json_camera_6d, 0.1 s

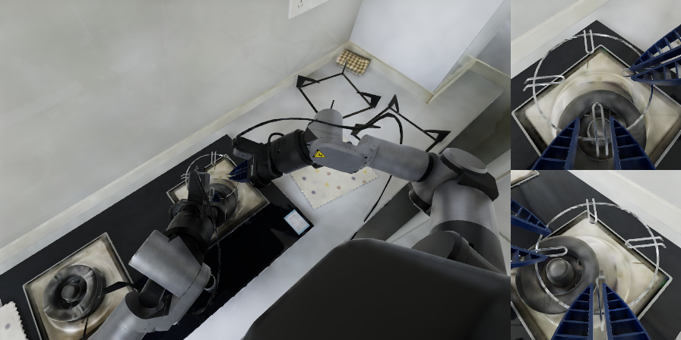R -59 17 744, -76 29 58, 6 -86 50, 9. L -123 70 705, 5 -34 94, 100 6 -4, 30. Camera 741, 0 -50 -87
{"right": {"position": [-0.059, 0.017, 0.744], "rotation": [-0.644, -0.414, -0.644, 0.056, -0.864, 0.500], "gripper": 0.009}, "left": {"position": [-0.123, 0.070, 0.705], "rotation": [0.041, -0.938, -0.343, 0.998, 0.057, -0.037], "gripper": 0.030}}

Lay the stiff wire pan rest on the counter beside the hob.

{"right": {"position": [-0.057, 0.015, 0.746], "rotation": [-0.644, -0.415, -0.643, 0.056, -0.864, 0.501], "gripper": 0.000}, "left": {"position": [-0.126, 0.067, 0.681], "rotation": [0.041, -0.937, -0.346, 0.998, 0.056, -0.034], "gripper": 0.031}}
